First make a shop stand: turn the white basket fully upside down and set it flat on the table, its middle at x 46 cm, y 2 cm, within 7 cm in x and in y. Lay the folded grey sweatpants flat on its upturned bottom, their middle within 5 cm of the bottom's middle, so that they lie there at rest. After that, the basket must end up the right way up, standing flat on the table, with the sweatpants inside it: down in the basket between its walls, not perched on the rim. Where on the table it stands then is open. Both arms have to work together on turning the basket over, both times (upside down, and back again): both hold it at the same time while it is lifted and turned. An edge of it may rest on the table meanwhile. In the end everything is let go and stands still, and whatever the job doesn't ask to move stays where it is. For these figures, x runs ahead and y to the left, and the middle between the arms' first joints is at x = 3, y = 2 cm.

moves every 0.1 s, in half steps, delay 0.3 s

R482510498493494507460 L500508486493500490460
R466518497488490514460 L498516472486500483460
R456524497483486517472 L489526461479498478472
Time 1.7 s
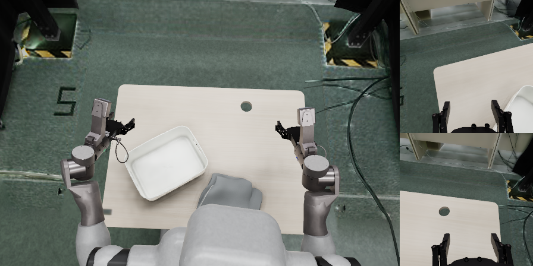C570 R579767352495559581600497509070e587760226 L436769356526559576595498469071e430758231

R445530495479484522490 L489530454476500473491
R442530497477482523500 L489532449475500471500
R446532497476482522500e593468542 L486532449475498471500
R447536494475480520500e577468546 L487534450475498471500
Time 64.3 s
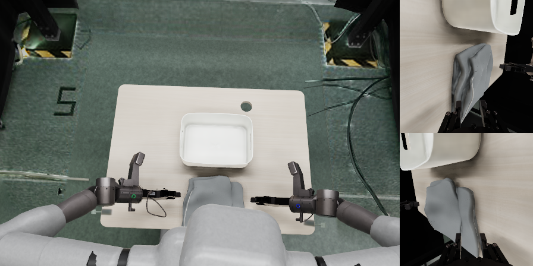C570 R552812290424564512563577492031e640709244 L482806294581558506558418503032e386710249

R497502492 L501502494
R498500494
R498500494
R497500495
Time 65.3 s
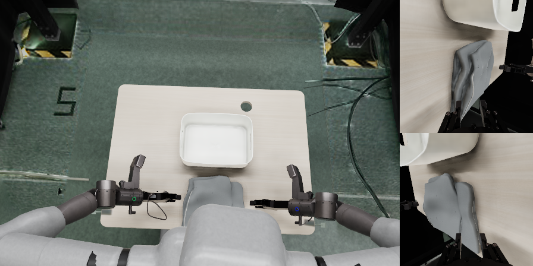C570 R551812288424564511564576491031e640709244 L482806292581558506558419504032e386710248

R477528506502488499500 L527530496500496503538
R470532509500488500500 L539532492499498498526
R466534511500488500500 L537536493497498500507
R469526508500494500500 L533528499
R470516506 L534518500
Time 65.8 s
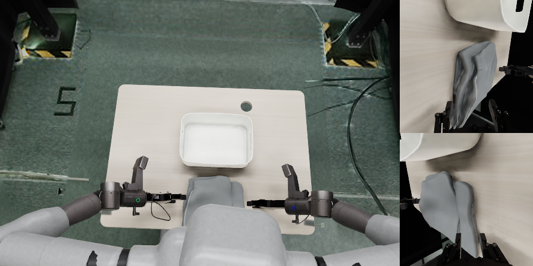C570 R547817288424565507565576495031e638714247 L486811292580559507559420505069e388714250

R477508502 L531508502
R480504499 L530502501
R489504498 L522500499
R490504497 L520498501
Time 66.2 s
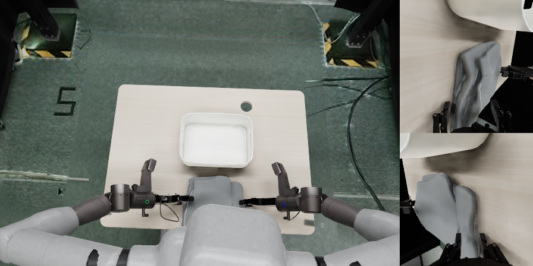C570 R541820290424565505565576497031e635719251 L492815292580560507560420505070e390720251

R493504497 L519498499
R492504496 L520496501
R492504496 L519496499
R495504496 L514498500
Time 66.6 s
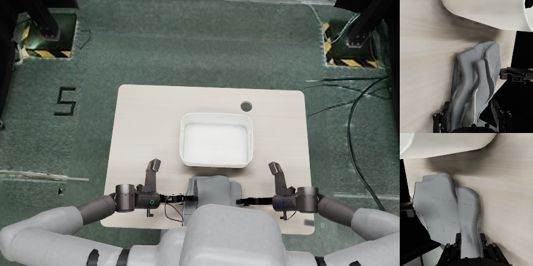C570 R539820290424565505564576497031e634720251 L495816292580560507560420506070e392722252

R495504496 L514498500
R495504496 L516498501
R497504495 L513496501
R498504497 L507496503
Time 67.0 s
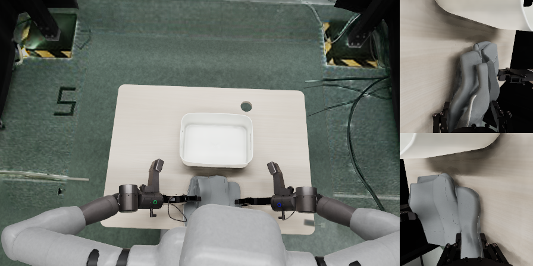C570 R538820290424565505564576497031e634720252 L497816292580560507560420506070e392723253

R498504497 L504498502
R499504496 L504498502
R499504496 L504498502
R499504496 L504498502
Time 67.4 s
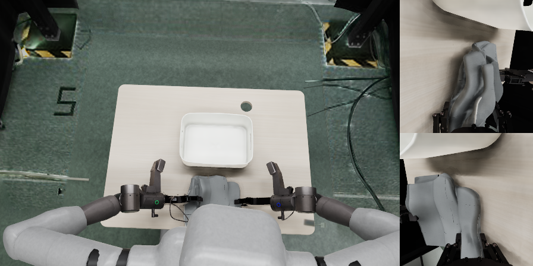C570 R538820290424565505564576497031e634721252 L499815291580560507560420506070e393724253

R499504496
R499504496
R499504496
R499504496
